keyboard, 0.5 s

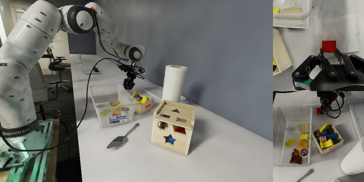R -66 339 935, -31 94 -17, -46 1 89, 39. Camera 374, 2 33 94, 100 -5 0

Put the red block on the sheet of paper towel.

> x39
